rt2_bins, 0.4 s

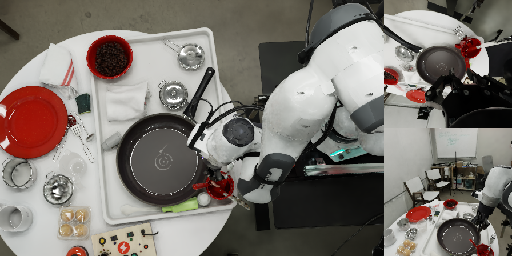R 393 71 202, 21 6 -98, -25 97 1, 44. Camera 444 244 1497, -2 -22 -98, -100 8 0

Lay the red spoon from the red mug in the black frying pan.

0 128 144 127 129 126 131 127
